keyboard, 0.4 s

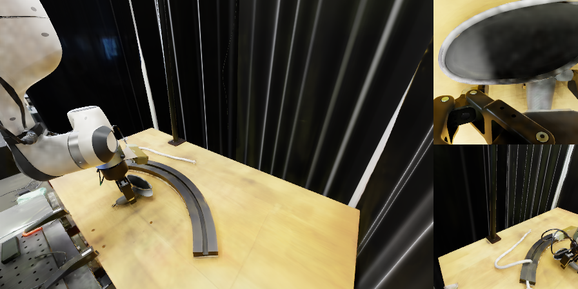R -337 472 470, 8 99 7, 66 0 -75, 88. Camera 480, -1 49 87, 100 3 0

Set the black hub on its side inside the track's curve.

> a7 r11 s10 k2 j2 x1
